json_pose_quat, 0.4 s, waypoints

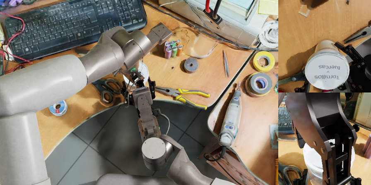R 470 88 40, 89 27 -37, 29 -96 0, 69. L 463 107 100, 0 0 -100, -65 -76 0, 68. Camera 115 57 1264, 26 2 -97, 7 -100 0
{"right": {"position": [0.470, 0.088, 0.040], "rotation": [0.084, -0.819, -0.123, -0.554], "gripper": 0.069}, "left": {"position": [0.463, 0.107, 0.100], "rotation": [0.002, -0.939, 0.344, 0.001], "gripper": 0.068}}

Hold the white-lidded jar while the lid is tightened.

{"right": {"gripper": 0.025}, "left": {"position": [0.462, 0.107, 0.100], "rotation": [0.001, -0.940, 0.340, 0.001], "gripper": 0.057}}
